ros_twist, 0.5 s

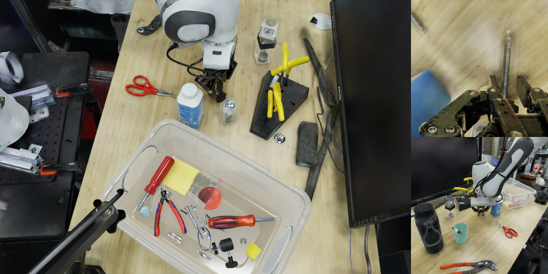R 583 89 16, -3 -11 -99, 82 57 -9, 28. Camera 517 -466 815, 3 45 -89, 100 -6 0

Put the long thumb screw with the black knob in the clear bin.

twist: {linear: {x: 0.000, y: 0.000, z: 0.000}, angular: {x: 0.00, y: 0.00, z: 0.00}}
gripper: {position: 0.028}
